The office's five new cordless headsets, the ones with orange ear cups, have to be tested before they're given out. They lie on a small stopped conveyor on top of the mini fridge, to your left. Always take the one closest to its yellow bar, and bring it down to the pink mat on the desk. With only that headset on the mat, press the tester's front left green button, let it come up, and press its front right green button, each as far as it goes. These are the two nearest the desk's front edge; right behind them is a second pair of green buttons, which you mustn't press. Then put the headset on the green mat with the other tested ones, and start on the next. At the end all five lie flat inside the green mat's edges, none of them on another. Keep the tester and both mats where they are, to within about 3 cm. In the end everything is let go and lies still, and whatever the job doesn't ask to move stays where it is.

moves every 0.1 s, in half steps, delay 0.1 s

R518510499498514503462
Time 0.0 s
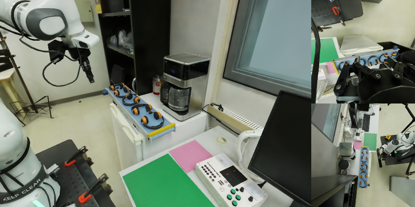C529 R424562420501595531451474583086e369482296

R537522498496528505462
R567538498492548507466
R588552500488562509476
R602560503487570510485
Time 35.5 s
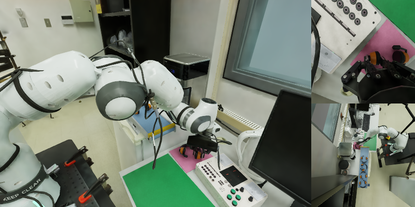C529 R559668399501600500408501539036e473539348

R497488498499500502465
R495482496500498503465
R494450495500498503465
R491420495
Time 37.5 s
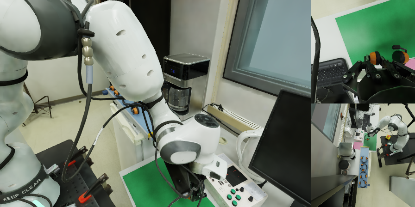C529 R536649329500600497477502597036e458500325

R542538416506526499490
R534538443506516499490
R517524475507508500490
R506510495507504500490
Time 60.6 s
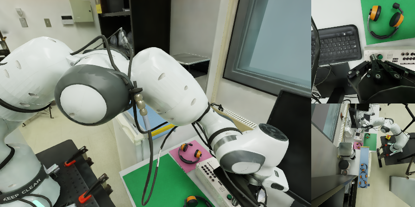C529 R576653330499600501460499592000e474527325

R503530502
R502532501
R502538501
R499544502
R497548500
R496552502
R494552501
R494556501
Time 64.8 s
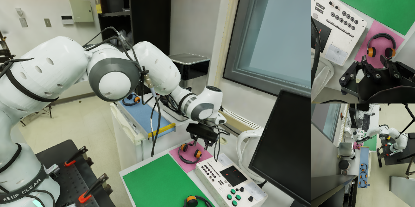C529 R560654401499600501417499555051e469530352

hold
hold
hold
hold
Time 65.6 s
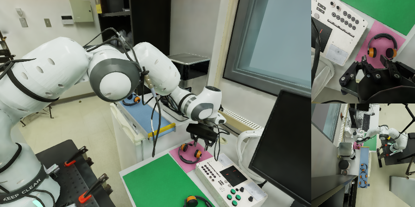C529 R560654400500600500417500556051e469531353

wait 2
R497512500
R497526500
R496544502
R498558503501502498500
R502564504
R508564506
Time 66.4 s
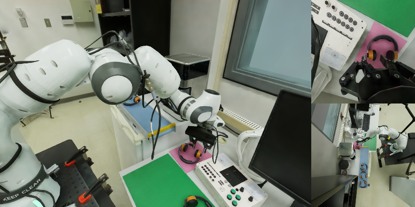C529 R558662400498600499417499556051e470534353

R511554506
R514544508
R514526508
R514514508
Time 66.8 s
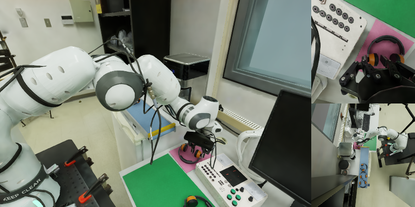C529 R558668400498600499417499556051e471538354

R514506508
R512502507
R511504506
R508504503
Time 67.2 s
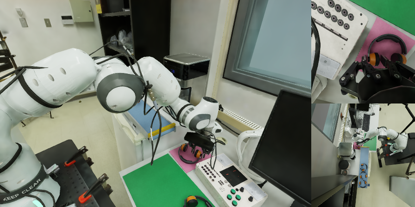C529 R559668400499600500417499556051e471539354

R504504501501500498460
R502502501500500500460
R502500501500500500460
R502498501500500500463
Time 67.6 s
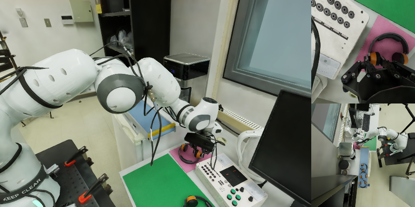C529 R559668401500600500417500556036e471540354

R500492500500500500464
R500488500500500500464
R497464498500500500465
R494442498
R477406487
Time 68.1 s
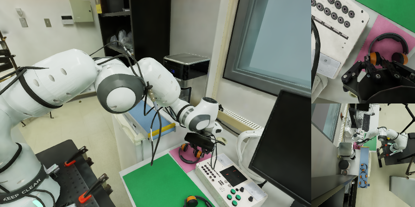C529 R560666401501600500417500556036e470536354

R458376475
R412386447
R374406421
R343442399499502504490
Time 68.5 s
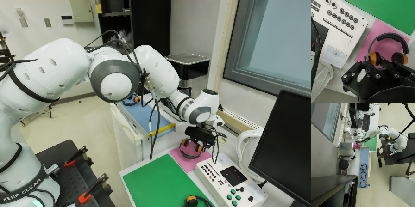C529 R555655397502600500417502556036e467525351

R325466386499504504490
R331486392
R342494404
R372494427
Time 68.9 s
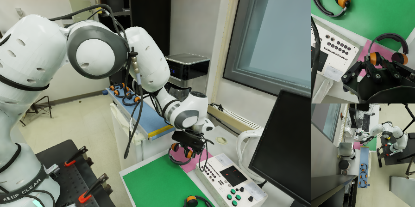C529 R539656385501600500418501557036e463513348

R400490446
R433482466
R456476476
R469472484
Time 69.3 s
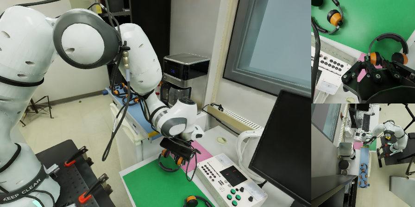C529 R529658380500600500418501558036e460508346

R475472486
R477474487
R478476486
R479478489
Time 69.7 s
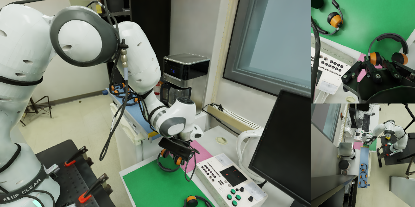C529 R528656379501600500418501558036e459506345

R483484492
R487492497
R493498502
R498504503
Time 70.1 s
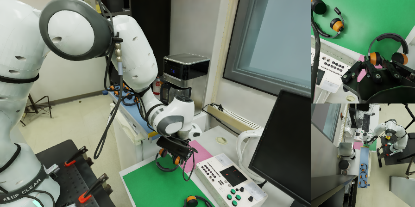C529 R526654378500600500418500557036e457503344

R502506504
R505506504
R506506502
R506506502
R506506502
R506506502
R506506502
R506506502
R506506502
R505504504
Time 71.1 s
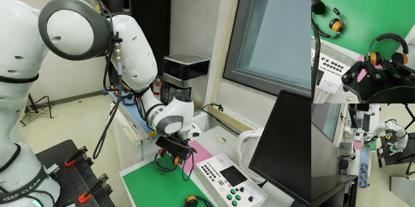C529 R526655378500600500418500558036e457503344

R503502502
hold
hold
hold
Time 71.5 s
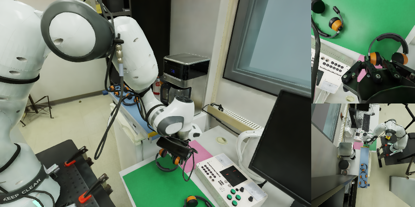C529 R527655379500600500418500558036e458505344

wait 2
R497516498
R496534495
R496554495
R499568494
R504566495
R506560495
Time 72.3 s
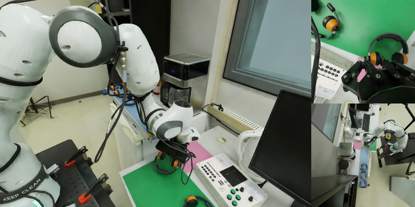C529 R525663379500600501418499557036e461508345

R509538495
R511520496
R511506496
R508500496
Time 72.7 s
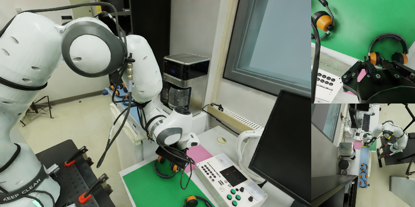C529 R525668379499600501418499558036e463512346

R506500495
R504500495
R502500494497500500515
R502498497498500499515
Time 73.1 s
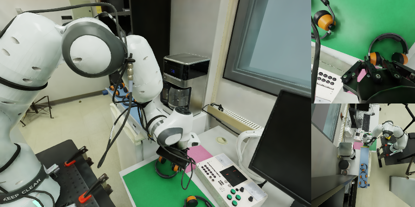C529 R526667378500600501418500558036e463512346

R500492500498500499515
R497486500500500500509
R496458499
R494432498
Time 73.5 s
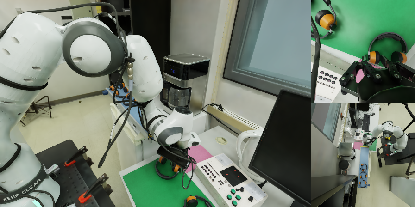C529 R527667378501600500418500558050e462511346

R491386498
R481350498
R469324504498502506500
R460310509500504507500
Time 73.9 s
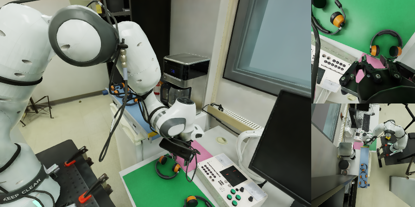C529 R531651380503600500418503557050e456503344

R451310515501504508500
R445314518502506507500
R434330537502506507500
R424344555502506507500
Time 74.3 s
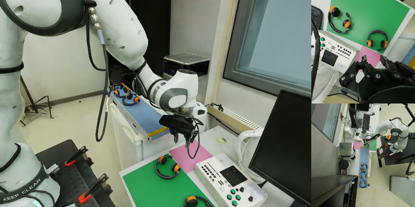C529 R529621385504600499419504559050e442489341

R406380586504506508500
R393412612504504508500
R383452629503504510500
R379478637501504508500
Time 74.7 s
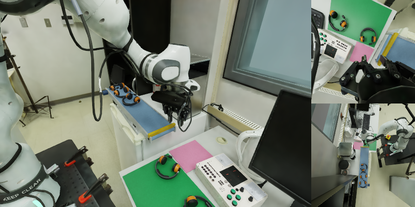C529 R520607399504600499420503560050e433483342

R381494638501506508500
R386500635501506508500
R392500634500506507500
R401500636500504507500
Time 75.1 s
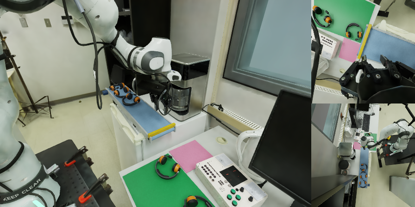C529 R501605424503600501422502562050e429483348

R405502639500504507500
R409504642498504506500
R411508641496504505500
R413508642495504506500
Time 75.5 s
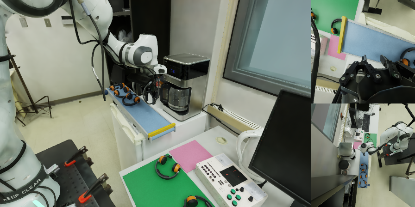C529 R487604445503600502423501564050e428486356

R415510644495504506500
R415510647495502506500
R422522634496502505500
R429534622496502505500
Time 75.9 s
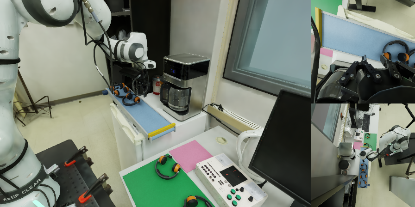C529 R475604464502600502424500565050e428490364

R448540591496502505500
R464542566495500506500
R483530535494500505500
R495518516495500504500
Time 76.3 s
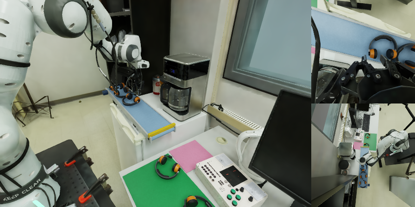C529 R468610476501600502424500565050e429496371

R499508504
hold
R495502496495498504500
R495502496495498504500
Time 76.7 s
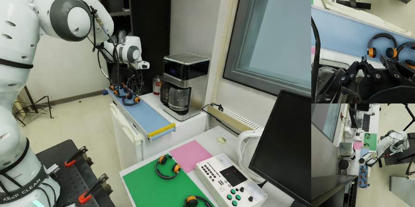C529 R469610477501600501425500566050e430498373

R494504498
R494504501
R496504502
R496502502
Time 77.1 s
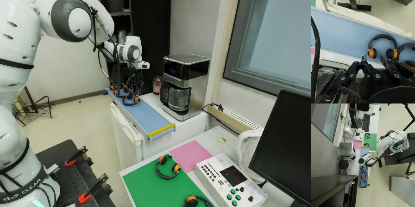C529 R468611477501600500425501566050e430498373

hold
hold
hold
hold
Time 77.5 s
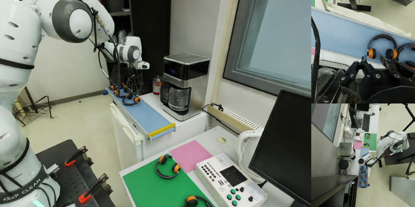C529 R468611477500600500424501565050e430499374

hold
R503516500
R502536501
R503556502
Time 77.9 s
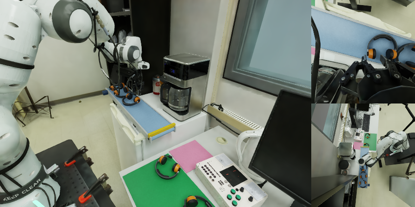C529 R468612477500600499424501565050e430499374

R505570504
R510568507
R511560509
R511538509
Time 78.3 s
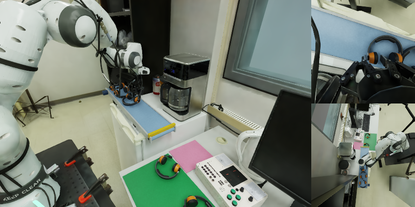C529 R467621476498600498424500565050e432502376

R511520509
R510506510504500495500
R510500507504500495500
R508500506
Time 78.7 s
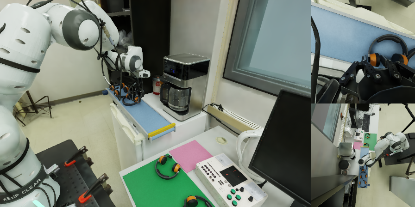C529 R468623477499600499424500565050e433504377

R503502502
R500502500501500498460
R498500499500502500460
R500500497500502500460
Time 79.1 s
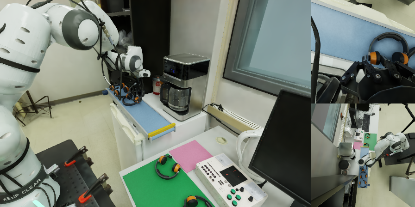C529 R468623478500600500424500564036e433504377

R500498497500502500463
R500492497500502500465
R500486497500502500465
R500454497500502500465
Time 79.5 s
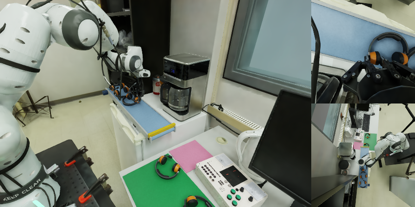C529 R468623478500600500424500564035e432503377

R499424494
R522402461
R542390426499500502490
R566414382
R579444349498496506490
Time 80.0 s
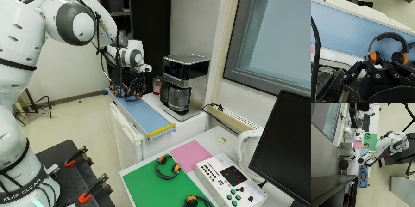C529 R478611472503600501424502565035e432498371

R581472330497494508490
R579486329500494507490
R576490336502494507490
R572488341504494505490
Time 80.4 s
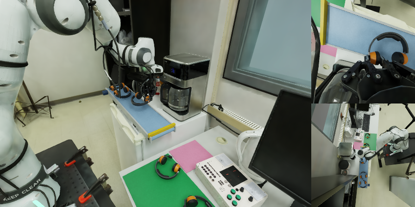C529 R492611451502600498422503563035e433492362

R571486345504494505490
R573484349504494505490
R580484357506494505490
R586484362506494505490
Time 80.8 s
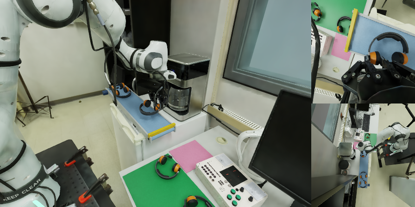C529 R510612425502600497421503561035e436489353

R596486372506494505490
R601486379506494505490
R611488391508494503490
R622488404508494503490
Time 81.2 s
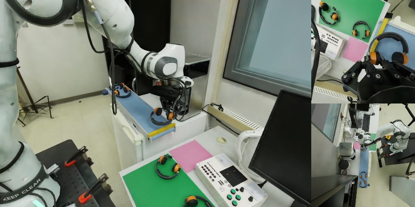C529 R524611407502600497419503559035e440489348

R632492414506494505490
R638498422507494508490
R641502425507494508490
R646506425507494508490
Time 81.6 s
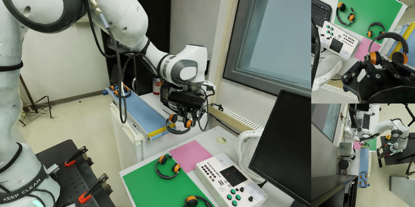C529 R547610389504600497418505557035e448495344

R617550466507496508490
R585592508507496508490
R544632554507498510490
R518656585507498508490
